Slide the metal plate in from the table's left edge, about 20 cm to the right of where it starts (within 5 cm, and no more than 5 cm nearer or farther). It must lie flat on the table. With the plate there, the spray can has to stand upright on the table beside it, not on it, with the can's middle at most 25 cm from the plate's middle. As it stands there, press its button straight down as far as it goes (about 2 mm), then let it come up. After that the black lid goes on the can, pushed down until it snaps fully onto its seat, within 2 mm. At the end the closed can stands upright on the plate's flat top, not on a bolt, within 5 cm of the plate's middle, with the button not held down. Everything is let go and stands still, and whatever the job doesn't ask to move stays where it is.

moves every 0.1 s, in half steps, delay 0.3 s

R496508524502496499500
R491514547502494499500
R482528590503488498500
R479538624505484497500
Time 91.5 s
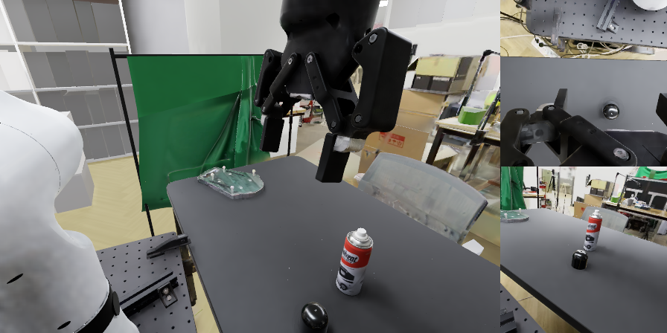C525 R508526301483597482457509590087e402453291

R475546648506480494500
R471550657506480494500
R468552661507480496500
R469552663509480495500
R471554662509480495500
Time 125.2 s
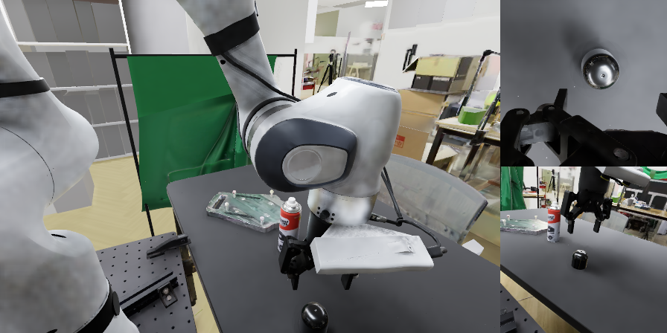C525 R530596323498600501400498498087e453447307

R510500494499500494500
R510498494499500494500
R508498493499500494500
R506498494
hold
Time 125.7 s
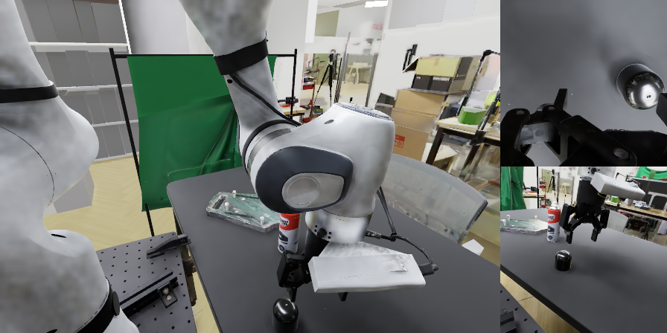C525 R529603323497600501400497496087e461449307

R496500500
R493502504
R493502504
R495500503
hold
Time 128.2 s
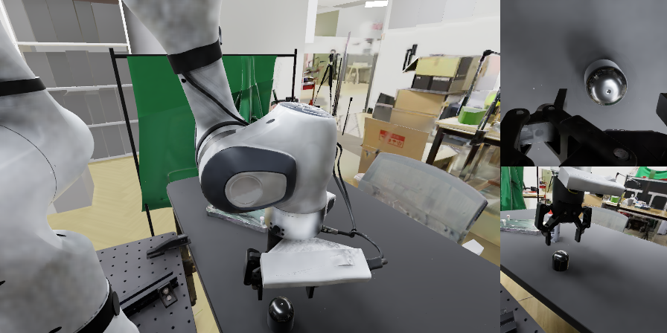C525 R515603324500600500400500496087e451446308

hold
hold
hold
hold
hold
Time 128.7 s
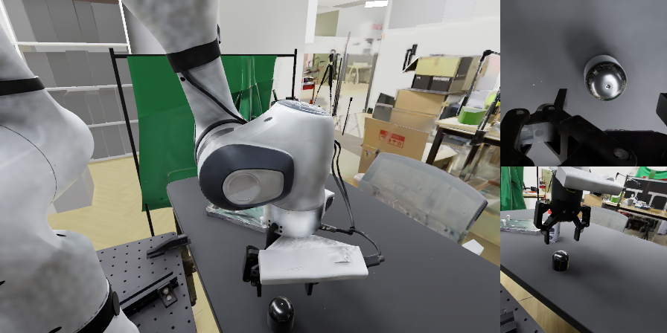C525 R515603325500600500400500497087e450446308

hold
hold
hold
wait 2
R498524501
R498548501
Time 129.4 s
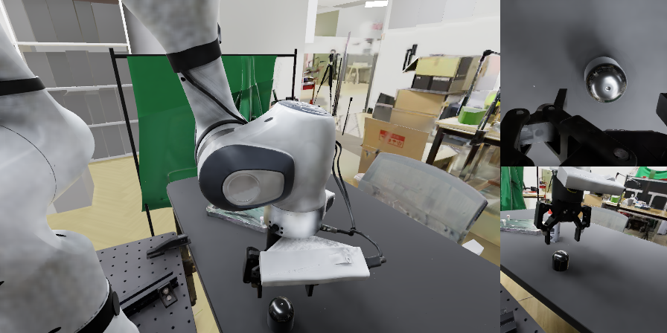C525 R515603325500600500400500496087e451446308

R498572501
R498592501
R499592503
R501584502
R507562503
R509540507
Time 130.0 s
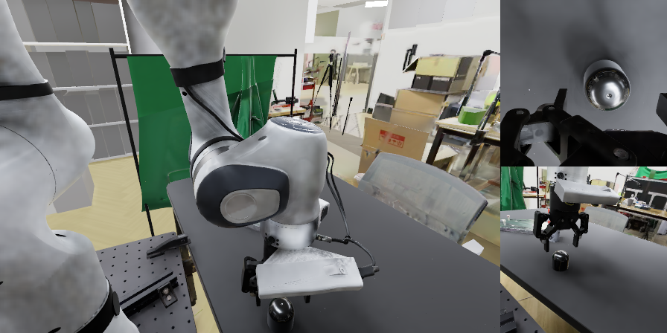C525 R514610325502600500400502495087e458448309

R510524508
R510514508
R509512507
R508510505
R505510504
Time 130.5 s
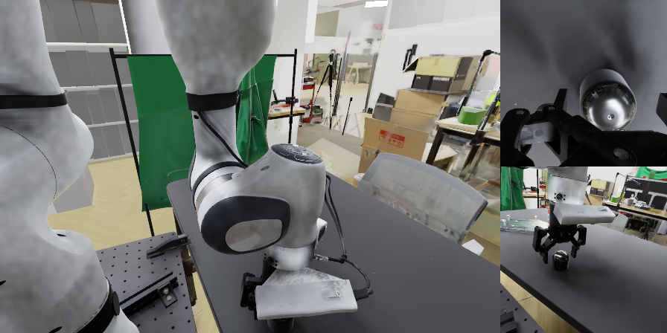C525 R513617324500600501400500495087e470452310

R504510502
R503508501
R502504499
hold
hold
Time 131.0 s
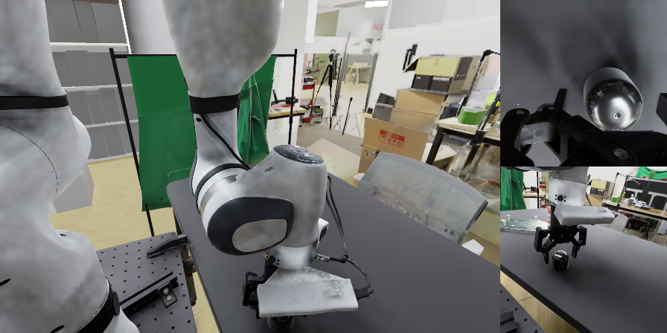C525 R514619325500600500400500496087e471453311

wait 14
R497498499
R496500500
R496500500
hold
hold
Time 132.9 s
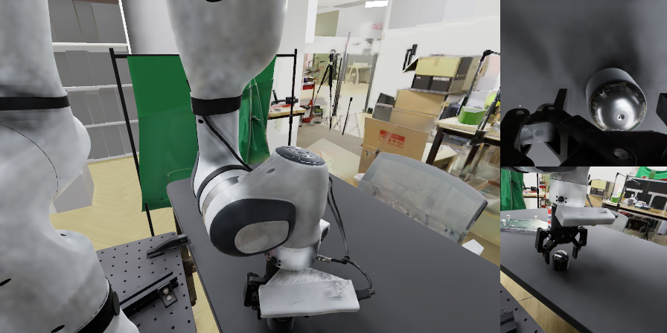C525 R515619325500600500400500497087e472454311

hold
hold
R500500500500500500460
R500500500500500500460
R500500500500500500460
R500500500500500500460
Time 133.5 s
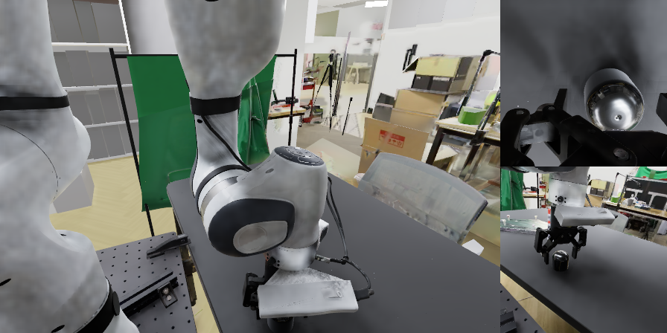C525 R514619325500600500400500496085e472453311

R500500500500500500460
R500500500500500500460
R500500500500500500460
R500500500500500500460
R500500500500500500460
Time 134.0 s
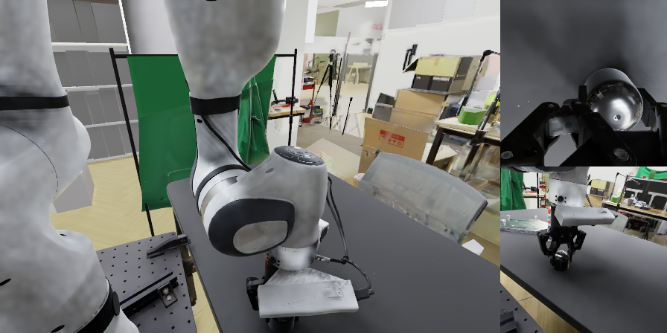C525 R515619325500600500400500496051e472453311

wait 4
R499476503
R500450504
R500408507
R501372506
R500340504
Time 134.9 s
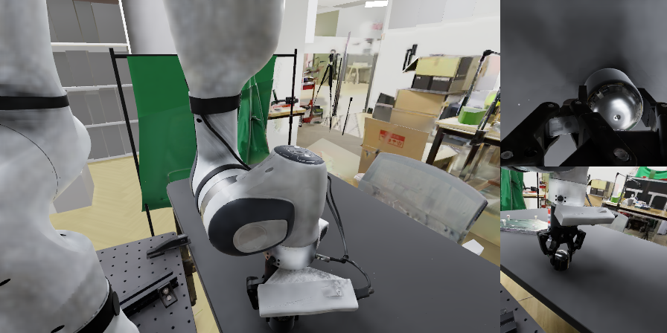C525 R515618326500600500400500496051e469453310

R497320507
R494316513
R492320521
R497350553
R503380580
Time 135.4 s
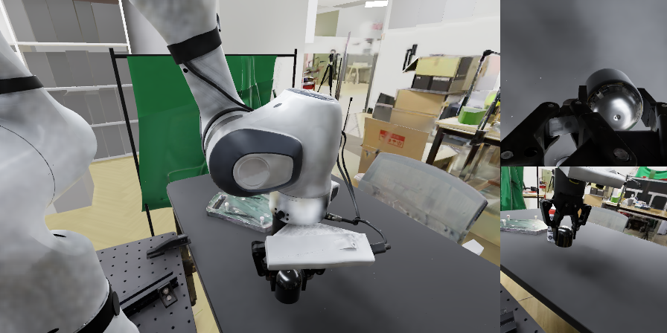C525 R517596327499600499400499497051e444446308

R513428618
R521466648505500504490
R528494672505502509490
R531512684504502511490
R535520679505504513490
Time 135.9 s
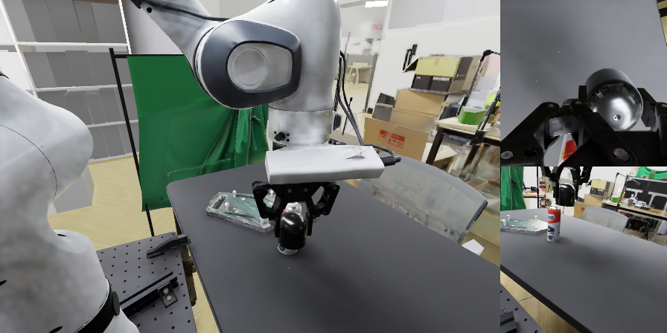C525 R518572336504600498400504496051e419446307

R538524668505504513490
R535524636504502511490
R531522610503502510490
R521518574502502508490
R515512549504502507490
